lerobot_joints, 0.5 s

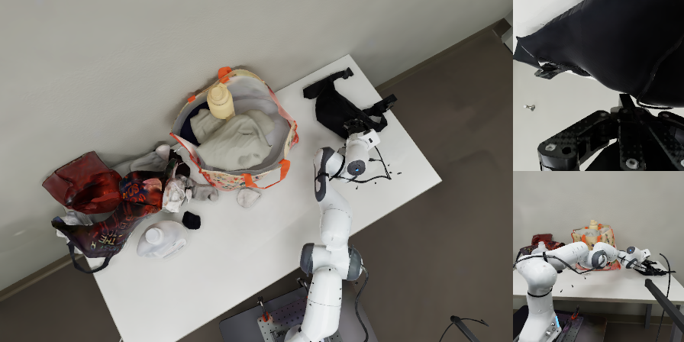R joints -32 81 -12 -38 31 176 -21, 757 -608 97, 66 -52 -54, 62 78 0, 0. Camera 347 59 1599, 24 -10 -97, -39 -92 0
{"j1.pos": -32.4, "j2.pos": 81.0, "j3.pos": -11.6, "j4.pos": -38.1, "j5.pos": 31.4, "j6.pos": 175.8, "j7.pos": -21.3, "grip.pos": 0}

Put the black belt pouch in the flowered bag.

{"j1.pos": -32.9, "j2.pos": 85.7, "j3.pos": -12.3, "j4.pos": -32.7, "j5.pos": 30.6, "j6.pos": 175.9, "j7.pos": -19.1, "grip.pos": 0}
